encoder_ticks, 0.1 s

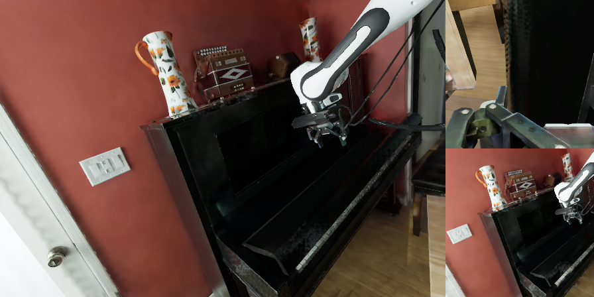R joints 3 -8 -18 -134 -12 116 91, 415 -144 263, -21 -10 -97, 97 -17 -20, 89. Camera 159 628 601, 74 -61 -29, -67 -69 -28
2087,1952,1846,523,1913,3366,3084,89

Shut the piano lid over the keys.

2087,1885,1849,506,1900,3342,3088,89
